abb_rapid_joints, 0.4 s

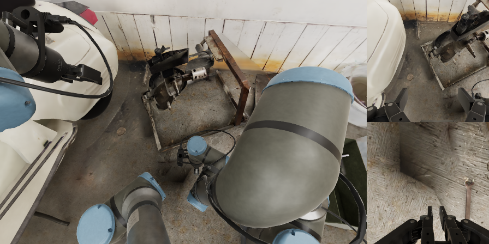R joints -27 -121 -139 -12 90 -30, 290 -1 67, 0 0 -100, 100 5 0, 17. L joints -46 -53 -110 -85 72 41, 372 340 617, 49 2 -87, 0 -100 -2, 88. Camera 73 0 939, 49 10 -87, 11 -99 -5
T_ROB_R: MoveAbsJ [-26.8,-120.6,-139.3,-11.8,90.1,-30.0], vmax, fine, tool0;
T_ROB_R: g_MoveTo 16.5;
T_ROB_L: MoveAbsJ [-45.5,-53.2,-109.7,-85.3,72.1,40.7], vmax, fine, tool0;
T_ROB_L: g_MoveTo 87.6;

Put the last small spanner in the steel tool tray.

T_ROB_R: MoveAbsJ [-30.4,-122.8,-136.5,-12.4,90.0,-33.6], vmax, fine, tool0;
T_ROB_R: g_MoveTo 38.0;
